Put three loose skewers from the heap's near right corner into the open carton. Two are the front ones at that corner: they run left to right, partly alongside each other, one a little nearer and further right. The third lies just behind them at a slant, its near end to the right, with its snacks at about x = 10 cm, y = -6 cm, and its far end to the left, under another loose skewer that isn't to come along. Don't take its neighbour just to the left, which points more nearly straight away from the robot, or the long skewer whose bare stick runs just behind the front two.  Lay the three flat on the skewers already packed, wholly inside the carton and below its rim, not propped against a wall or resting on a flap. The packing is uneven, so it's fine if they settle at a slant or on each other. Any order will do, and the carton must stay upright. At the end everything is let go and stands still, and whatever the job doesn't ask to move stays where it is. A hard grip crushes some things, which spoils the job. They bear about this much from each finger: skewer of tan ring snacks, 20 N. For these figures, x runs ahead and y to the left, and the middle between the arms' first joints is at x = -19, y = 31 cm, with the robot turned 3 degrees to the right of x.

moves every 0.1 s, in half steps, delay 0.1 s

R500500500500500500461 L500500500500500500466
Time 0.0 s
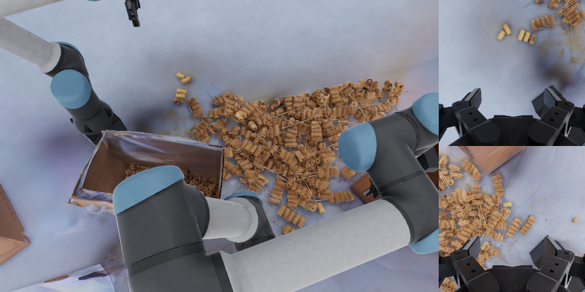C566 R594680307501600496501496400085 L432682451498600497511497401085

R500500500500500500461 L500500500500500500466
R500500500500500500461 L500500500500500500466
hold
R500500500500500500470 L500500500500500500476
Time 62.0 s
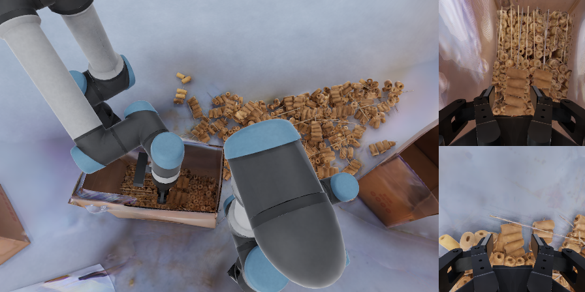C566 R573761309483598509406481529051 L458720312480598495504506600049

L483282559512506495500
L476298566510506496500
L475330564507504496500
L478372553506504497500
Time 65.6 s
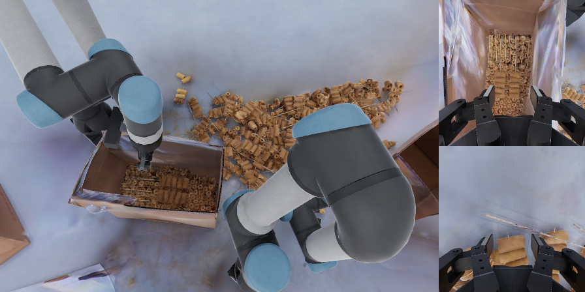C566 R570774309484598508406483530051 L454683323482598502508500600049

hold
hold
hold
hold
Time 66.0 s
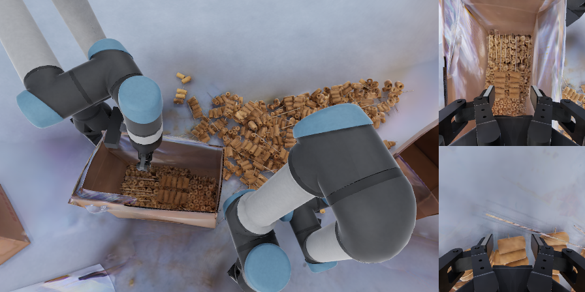C566 R570774309484598508406483530051 L454683323482598502508500600049

hold
hold
R501500501500500500487
R501500501500500500487
R501500501500500500487
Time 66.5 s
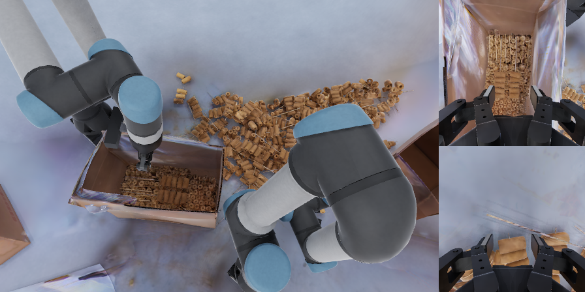C566 R570774309484598508406483530051 L454683323482598502508500600049

R500500500
R500500500500500500494
hold
hold
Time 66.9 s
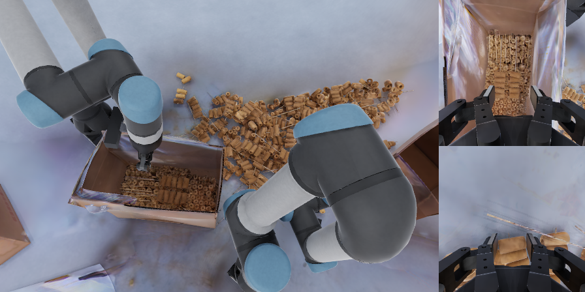C566 R570774309484598508406482530039 L454683323482598502508500600049

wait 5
R499490499494502511500
R499482496485502522500
R499474493480504532500
R499468493474504537500
R500464492473506541500
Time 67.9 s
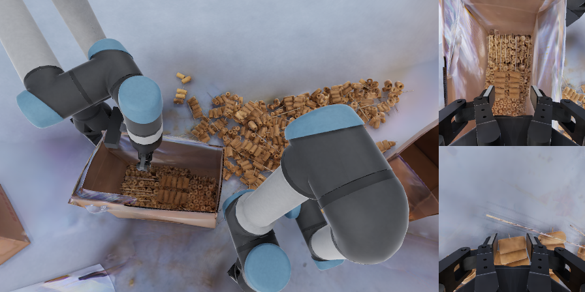C566 R570773309475597502409475532039 L454683323482598502508500600049

R499460490473506541500
R499466487477504532500
R499474487485502519500
R499482484490500509500
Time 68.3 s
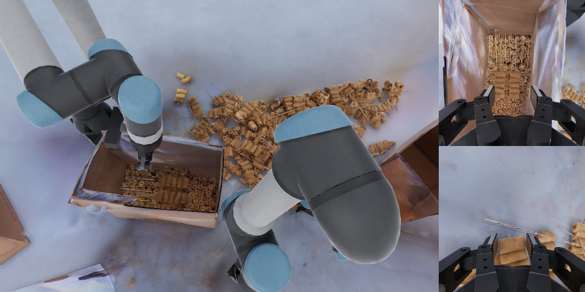C566 R570768307459591493414465537039 L454684323482598502508500600049

R499488484494500503500
R501492486
R501492486
R499494487
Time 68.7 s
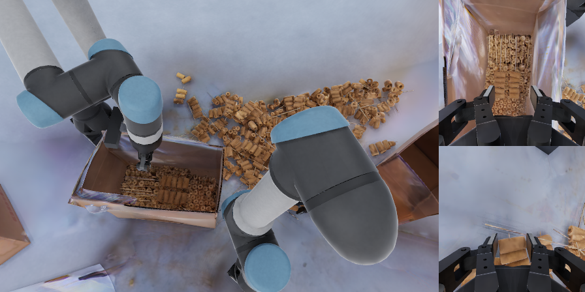C566 R570767305458590491415465538039 L454684323482598502508500600049

R499494487499500499500
R498496489
R498496489499500496500
R498496489
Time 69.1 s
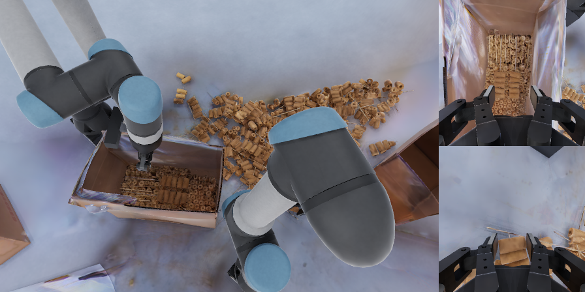C566 R570767304459591490414465538039 L454684323482598502508500600049

R499496490
R499496490
R499498490
R499498490
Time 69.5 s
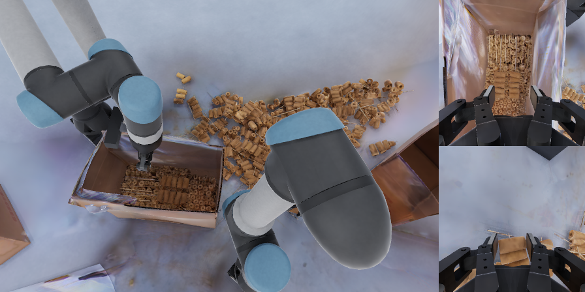C566 R569766303460591490414466538039 L454684323482598502508500600049

R499498490
R499498493499500499500
R499496493
R499496493
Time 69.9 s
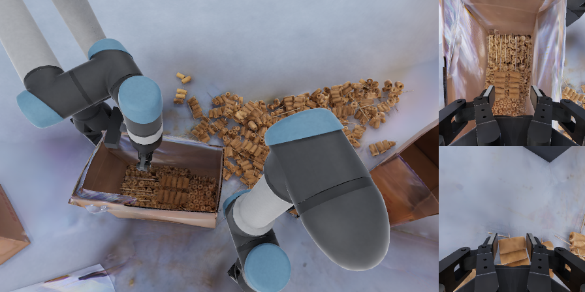C566 R569766302460591490414467538039 L454684323482598502508500600049

R499498493
R497498494
R499498496
hold
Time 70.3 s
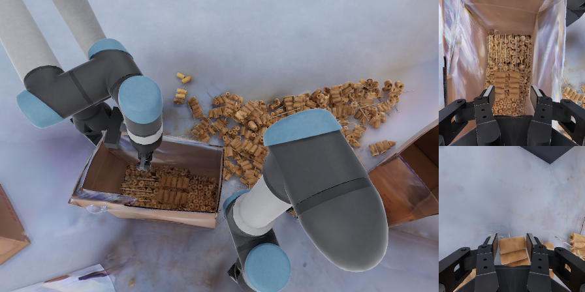C566 R569766301461591490414467538039 L454684323482598502508500600049

hold
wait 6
R498500489500498497500
R497498476499498496500
R496496466499498493500
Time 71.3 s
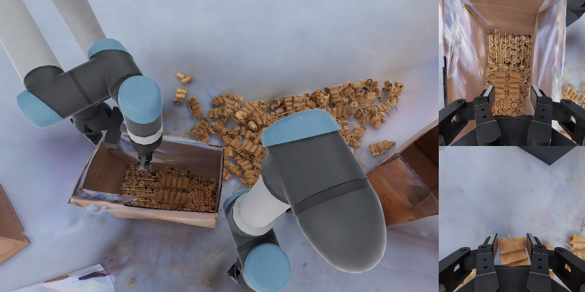C566 R569766301461591489413467538039 L454684323482598502508500600049

R495496459499498493500
R496494455498498491500
R495494453499498490500
R497496464499498493500
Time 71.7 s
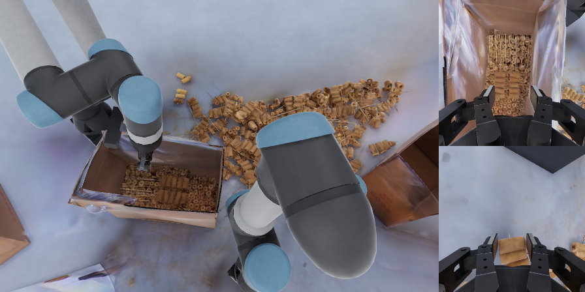C566 R568765295464592488412470538039 L454684323482598502508500600049

R496494463
R496494463
R496492460
R495492456
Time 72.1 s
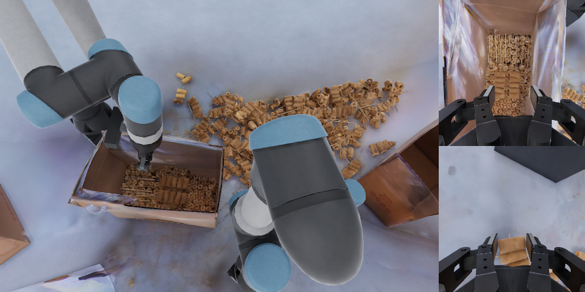C566 R568765291466593488411472537039 L454684323482598502508500600049

R495492453
R495492456
R495490456501500501500
R495488456501502504500
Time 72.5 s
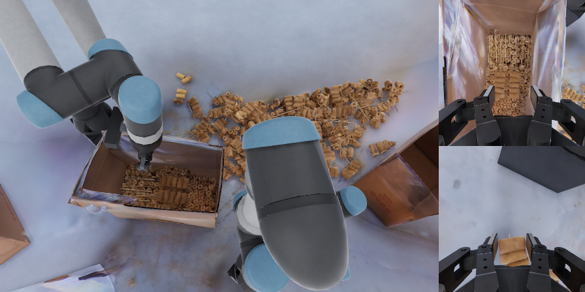C566 R567763285466593488411472537039 L454684323482598502508500600049

R493488454
R493486454503502506500
R492486453501502507500
R492486453502502509500
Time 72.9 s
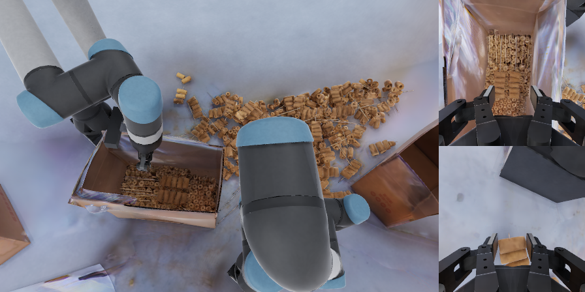C566 R566762279463592489412470538039 L454684323482598502508500600049

R493488463503502506500
R494488464503502506500
R494486464503502506500
R493486460504502507500
